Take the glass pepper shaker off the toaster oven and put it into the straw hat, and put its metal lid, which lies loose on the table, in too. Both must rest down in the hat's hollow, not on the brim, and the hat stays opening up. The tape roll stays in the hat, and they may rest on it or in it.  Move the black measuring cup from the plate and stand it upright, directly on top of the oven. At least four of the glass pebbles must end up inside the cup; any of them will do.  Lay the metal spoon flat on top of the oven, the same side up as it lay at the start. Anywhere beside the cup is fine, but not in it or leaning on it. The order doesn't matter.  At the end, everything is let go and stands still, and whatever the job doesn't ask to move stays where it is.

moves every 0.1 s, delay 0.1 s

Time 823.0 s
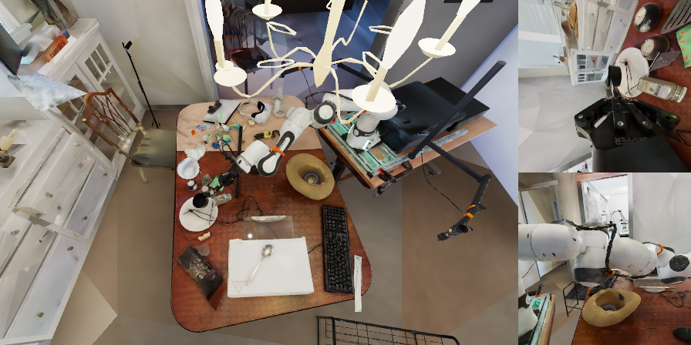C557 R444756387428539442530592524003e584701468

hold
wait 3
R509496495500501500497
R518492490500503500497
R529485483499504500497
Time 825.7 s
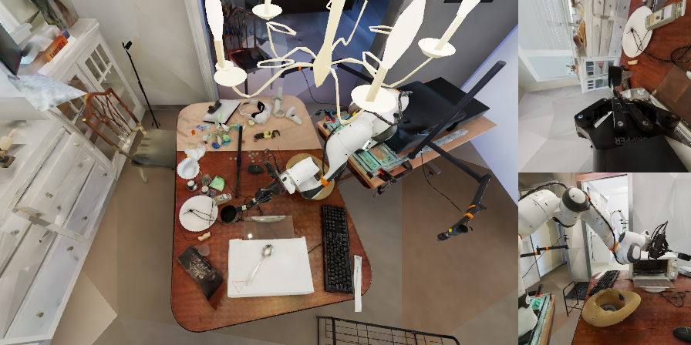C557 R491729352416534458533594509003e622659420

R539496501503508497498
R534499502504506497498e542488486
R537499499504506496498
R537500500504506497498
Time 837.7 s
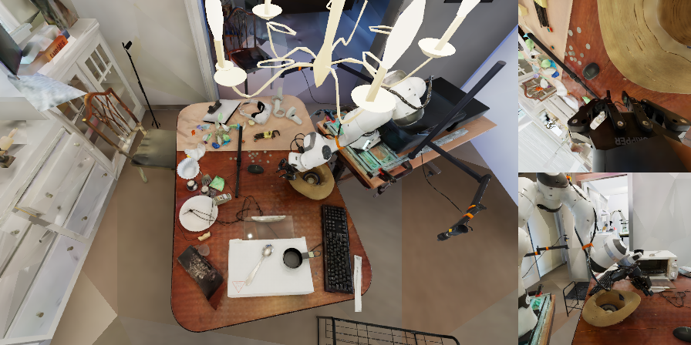C557 R529769422445581518551550430032e637637426

R485491523490510486500
R488491517491508489500
R485490521490509489500
R484491527490510488500
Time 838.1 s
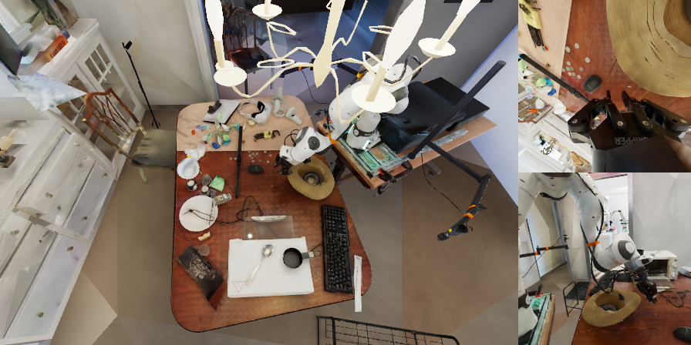C557 R527772431458589517547537420032e622630441

R487491521492508490500
R484492525492509490500
R483493530491510489500
R485492522493508490500
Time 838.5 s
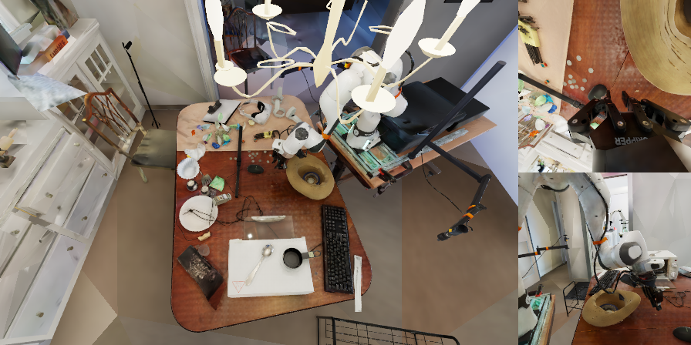C557 R525774440471595514540525412032e613628455

R482493527492509490500
R481493531491511489500
R483493524492508491500
R480497528492509491500
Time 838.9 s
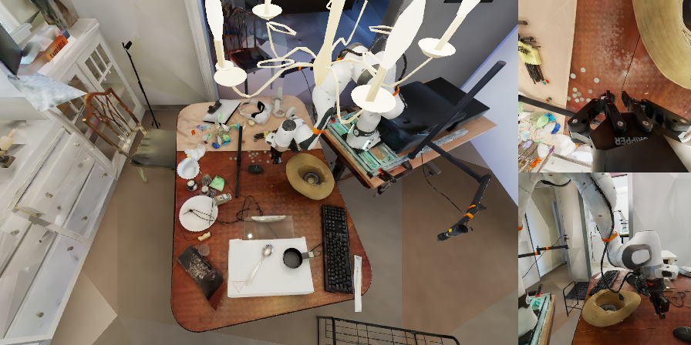C557 R523776450485598510531514406032e608628465

R479502530492510489500
R481503523493509491500
R479510518494506494500
R481515512495503497500
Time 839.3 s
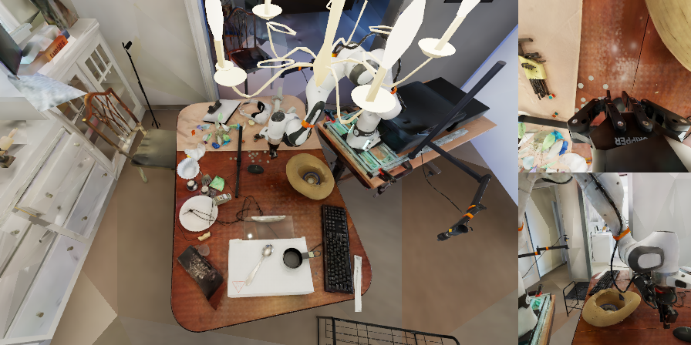C557 R521778460497600505521505402032e603630473

R483517508496502498500
R484516506496501499500
R483509505497500500500
R483505503497499501500
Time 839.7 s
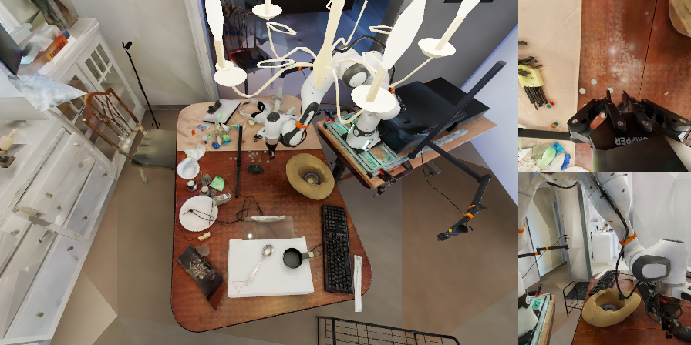C557 R521785463501600503517502401032e599635475

R484502501497499501500
R484501499498498502500
R485501499498498502500
R485502500498498502500
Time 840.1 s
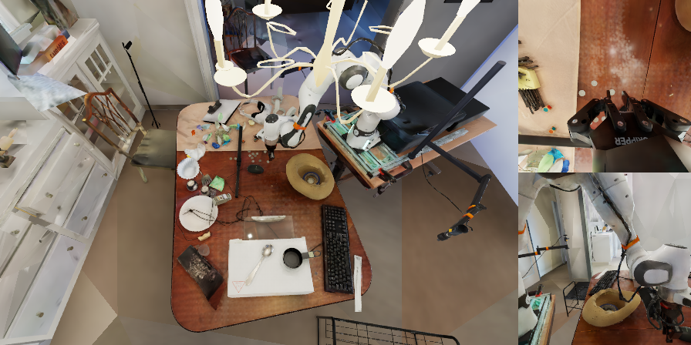C557 R520788464502600502516502401032e597638475

R485502500498498503500
R484501500498499503500
R484498500498499503500
R483495500498499503500
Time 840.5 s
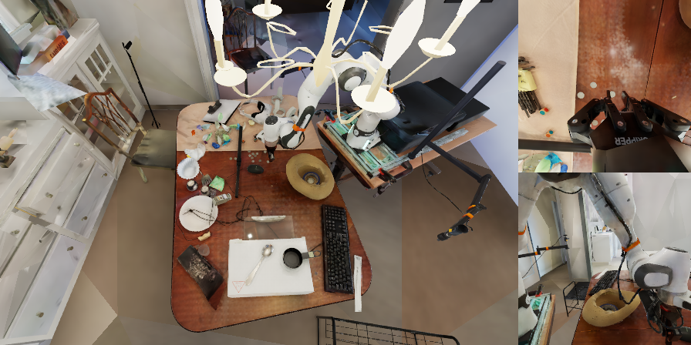C557 R521791464503600502517501401032e596639475

R483493500498499504500
R483492500498499504500
R484492500498499504500
R487493501498499503500
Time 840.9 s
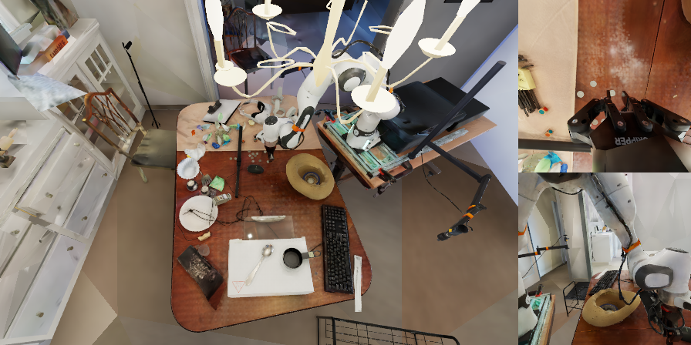C557 R519791463502600502517501401032e595640475

R492495501
R496497500
hold
R501500499
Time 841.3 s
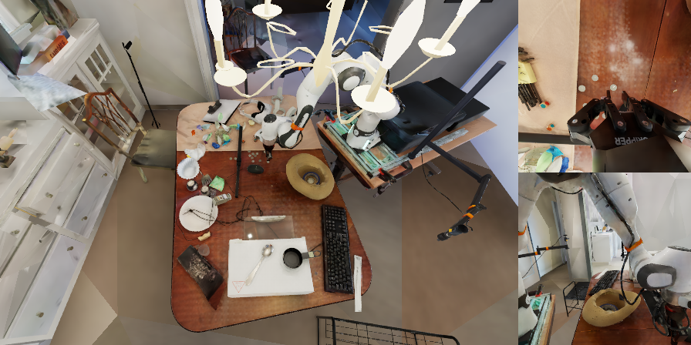C557 R516789464500600500517500401032e595640476

R502500499
hold
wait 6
R503508501
R503514502
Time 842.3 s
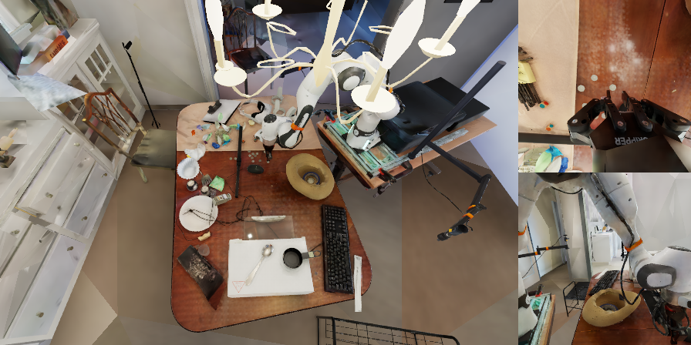C557 R516790463500600500517500402032e595640476

R503518502
R502517503
R501516503
R499513503
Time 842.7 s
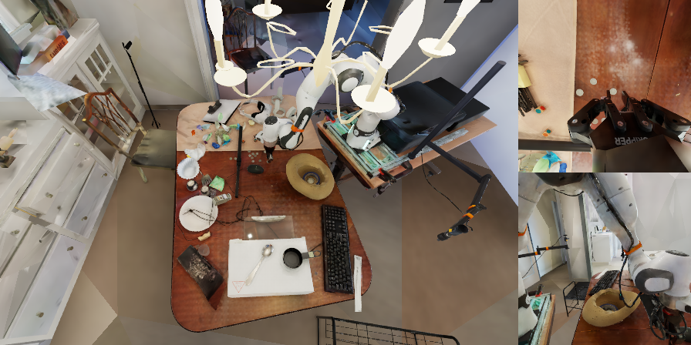C557 R518794464500600500517500401032e594642476

R498512503
R497511503
R496511503
R496512503
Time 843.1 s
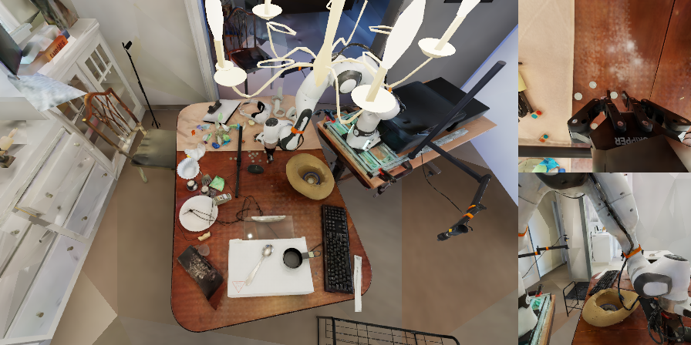C557 R519797464500600500517500401032e593644476

R495509502
R494507502
R493504502
R493503502
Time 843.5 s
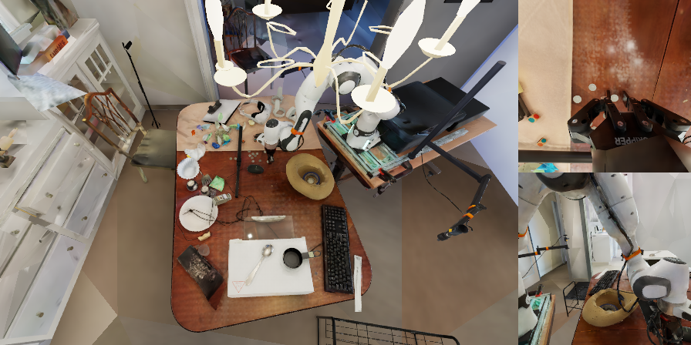C557 R519799464500600500517500401032e592645476

R493502502
R493502502
R494502502
R496502501
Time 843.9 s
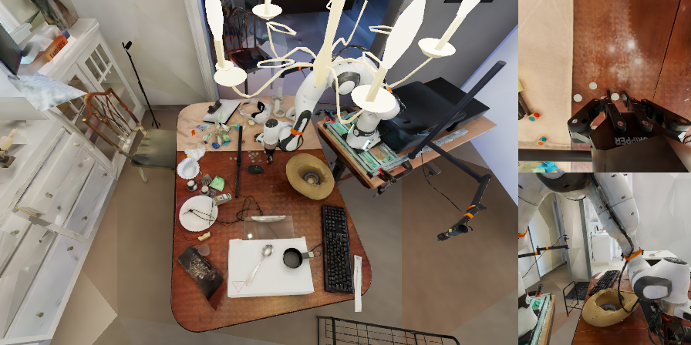C557 R518799464500600500517500401032e592645476

R499502500
hold
hold
hold
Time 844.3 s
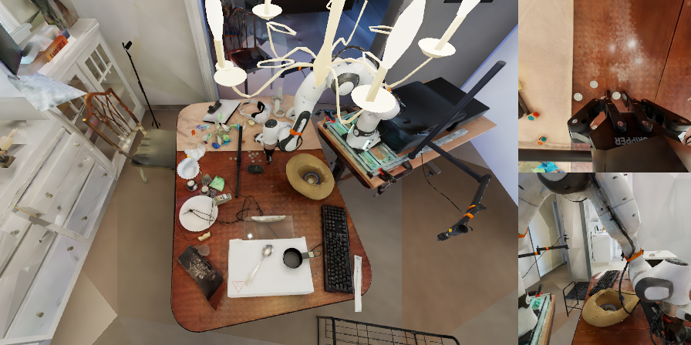C557 R517800465499600500517500401032e591646476

hold
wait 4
R501499500500500499469
R501499500500500499469
R501499501500500500472
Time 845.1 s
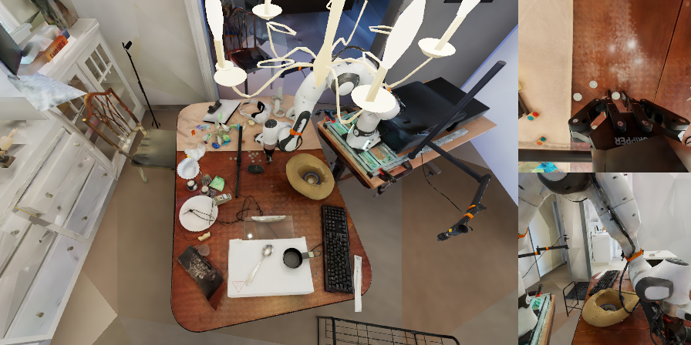C557 R517799464500600500517500402024e591646476

R501500501500500500482
R501500501500500500483
R501500501500500500483
R501500501500500500483
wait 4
R501488500500498501490
R500476500499497502490
R502455492498494503490
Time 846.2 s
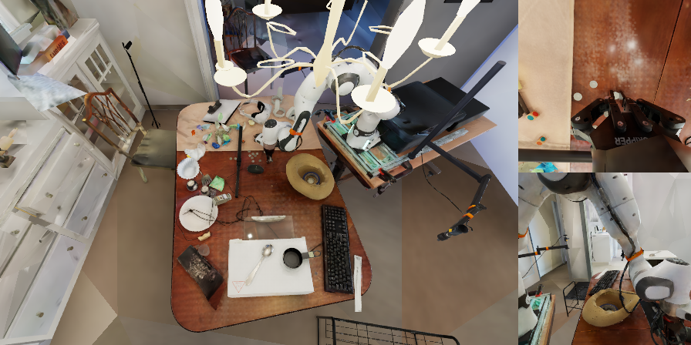C557 R517799464500600500518500402018e592645476

R504437483497492505490
R509438471497492504490
R514446462496493504490
R516458458497493503490
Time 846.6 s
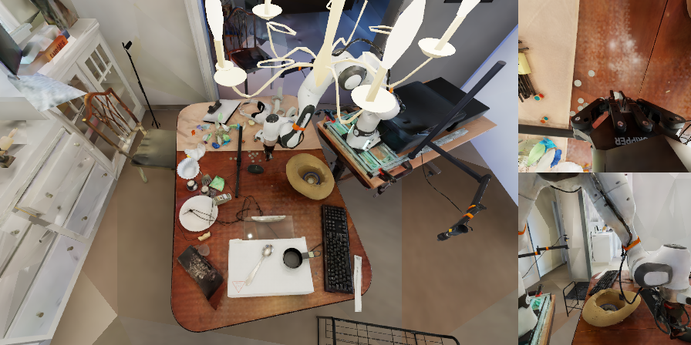C557 R515786459495600498525499403018e597638476

R515473467498495502490
R514480466498495502490
R512482464498495503490
R510481459497495504490
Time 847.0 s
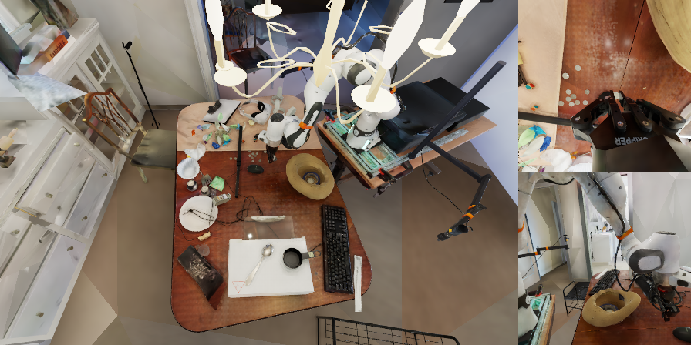C557 R519778448493600495532498405018e602632474

R507483465498496504490
R507481463498496504490
R507481461497496504490
R507479457497496505490
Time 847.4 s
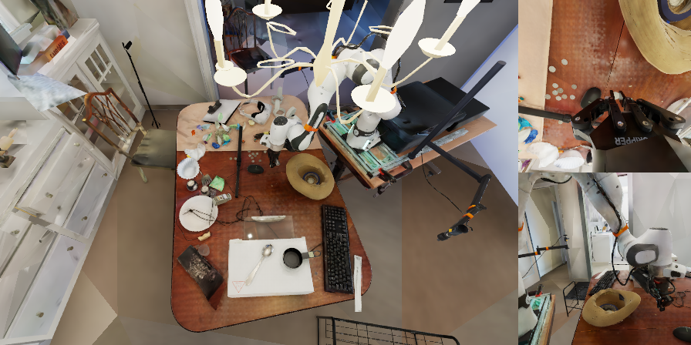C557 R521774437492599493538497408018e605630471

R506482464497498505490
R506481463497498505490
R507481461497497505490
R507480457497497505490
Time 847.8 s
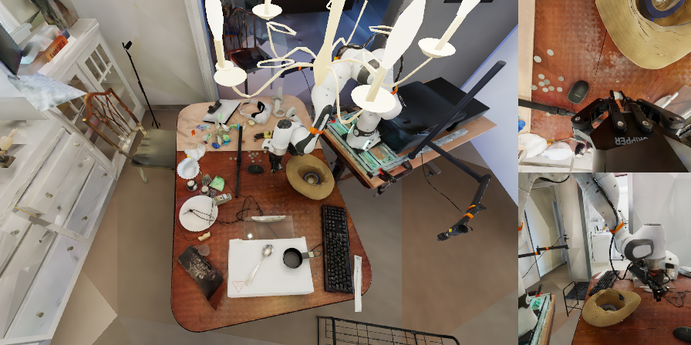C557 R523770425489599490543496410018e607628467

R506482464498498504490
R506481462497498504490
R504480460497497505490
R504479456497496505490
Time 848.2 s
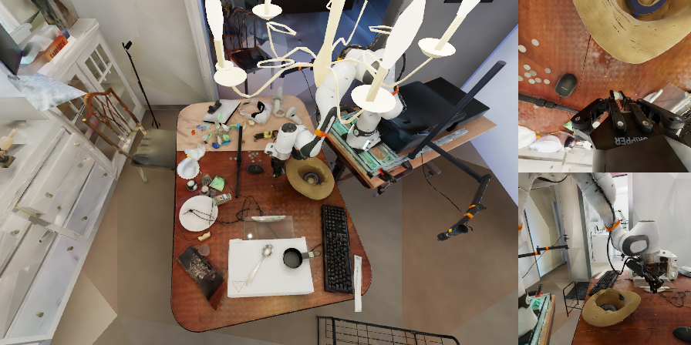C557 R525766414487598488548495412018e610627464

R502482463497497505490
R502482461497497505490
R501481459497497505490
R501480455497496505490
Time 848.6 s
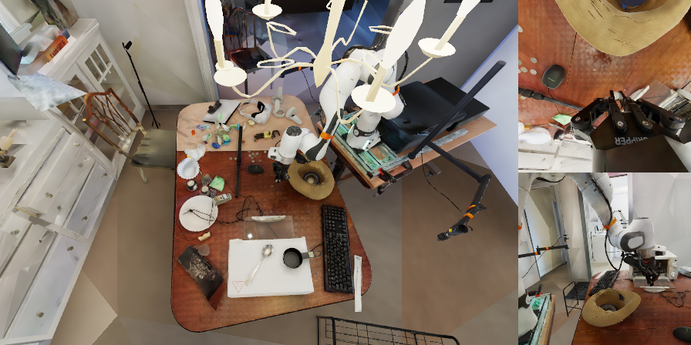C557 R527762403485598485553495415018e612626462

R500482462498497504490
R500482460498497505490
R500481459498497505490
R501480455498496505490e502502493
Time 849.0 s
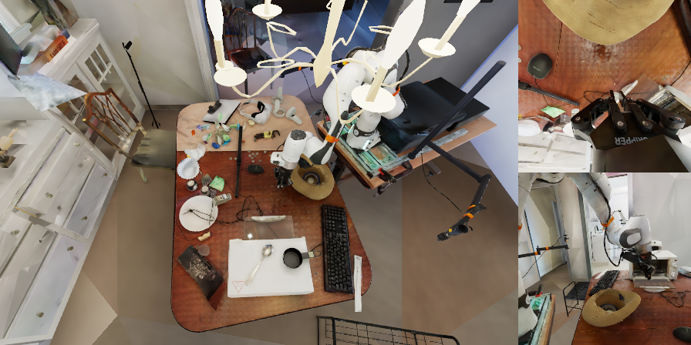C557 R529758391483597482557495418018e613626459

R500483463498497504490e501502495
R500484462498497504490
R500484461498496504490
R500483455498496505490
